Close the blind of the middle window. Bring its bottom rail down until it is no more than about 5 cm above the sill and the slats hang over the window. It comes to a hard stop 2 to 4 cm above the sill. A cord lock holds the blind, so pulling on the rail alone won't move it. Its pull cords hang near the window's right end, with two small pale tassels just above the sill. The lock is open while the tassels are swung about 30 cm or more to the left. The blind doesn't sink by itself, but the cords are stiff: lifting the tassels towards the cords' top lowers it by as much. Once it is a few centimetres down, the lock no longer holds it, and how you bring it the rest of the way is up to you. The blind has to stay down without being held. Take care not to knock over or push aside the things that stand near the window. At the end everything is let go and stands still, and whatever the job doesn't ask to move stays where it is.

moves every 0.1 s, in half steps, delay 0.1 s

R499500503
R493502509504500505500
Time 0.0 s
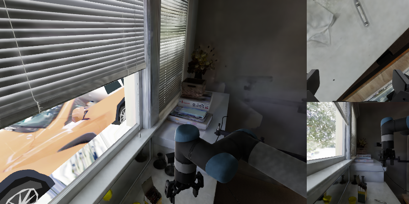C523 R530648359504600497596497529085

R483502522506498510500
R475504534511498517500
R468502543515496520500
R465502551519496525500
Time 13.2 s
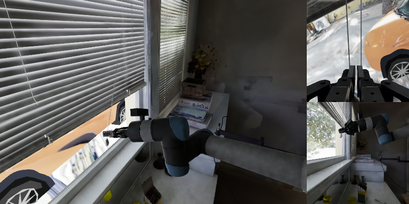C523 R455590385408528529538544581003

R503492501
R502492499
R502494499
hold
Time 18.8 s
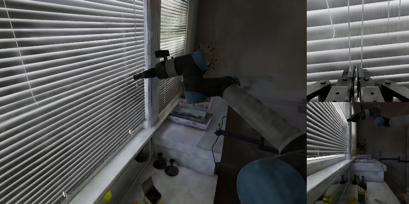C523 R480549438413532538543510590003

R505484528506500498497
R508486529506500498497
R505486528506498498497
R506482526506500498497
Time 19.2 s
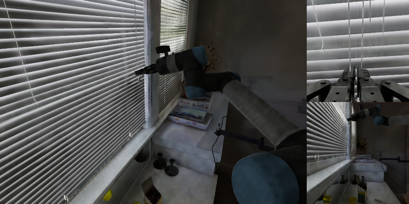C523 R482545443413532539543506590003

R505482524506500498497
R506482526506500498497
R506482526
R505478522503500497497
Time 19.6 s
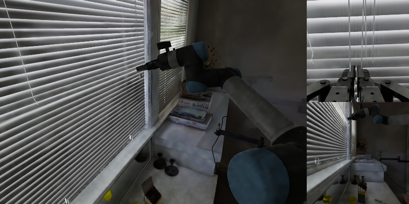C523 R483541447414531540543503590003

R505476517503500497497
R503482512
R500488506
R497490503
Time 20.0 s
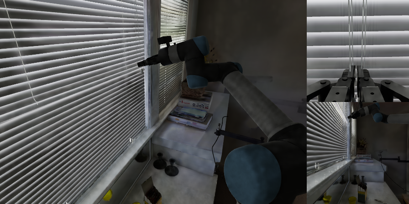C523 R484536449415532541543500590003

R497490503
R497490503
R499494503
R498496501
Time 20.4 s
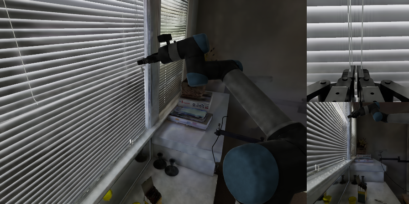C523 R484535450415532541543501590003

R497496499
R497496499
R497496499
R497496497
R497498497
R499498498
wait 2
R501498497500500500540
R503496497500500500540
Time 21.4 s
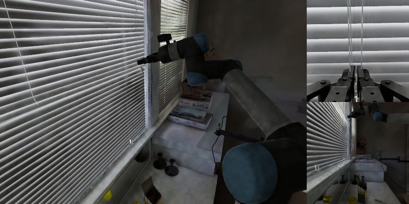C523 R484534450415532541543500590004

R505496496500500500540
R506500498500500500540
R507504501500500500540
R505508502497500499540
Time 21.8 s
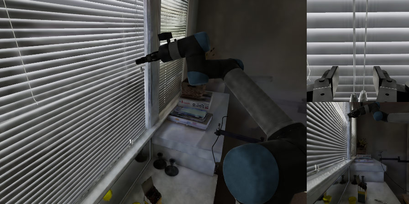C523 R484533449414531541543499590048

R504510505497500499531
R502512506497500499519
R502510506497502499506
R502512506
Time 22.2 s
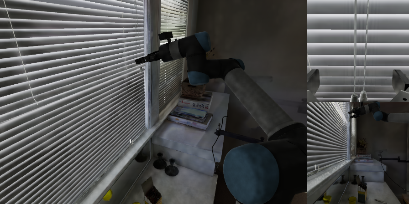C523 R485532448414531540542499591085

R502510506
R501506502
hold
R509508501499500498500
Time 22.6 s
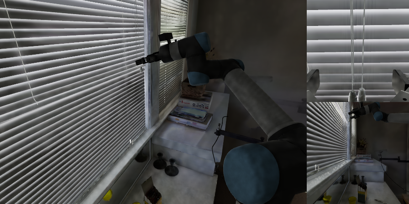C523 R485533449414532541543500590085

R536520498496502491500
R573540489495502483500
R605558476493504477500
R622574461491502473500
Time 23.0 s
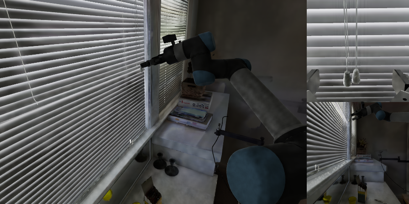C523 R493538448417539540544499590085

R625580446489502474500
R616584435488498477500
R600580433488498481500
R576566438490498487500
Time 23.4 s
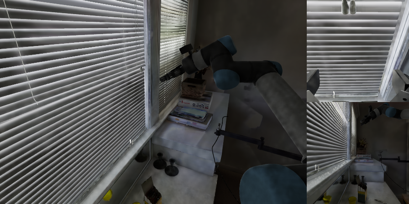C523 R515553438424554537544499590085

R548542459494498492500
R520520481
R505504496
hold
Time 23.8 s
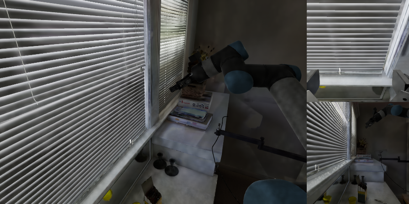C523 R523560431427559535542500591085

hold
hold
hold
hold
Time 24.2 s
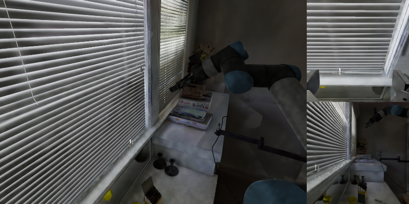C523 R523560431427559535542500591085

hold
hold
hold
hold
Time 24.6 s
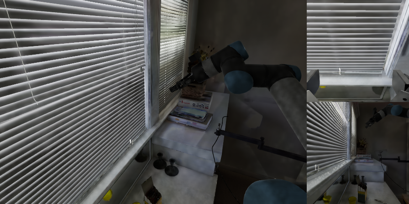C523 R523560431427559535542500591085

hold
hold
hold
hold
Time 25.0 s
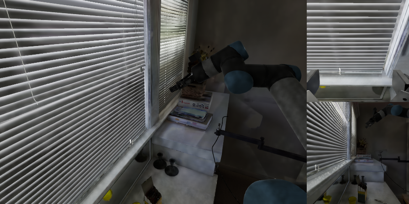C523 R523560431427559535542500591085

done
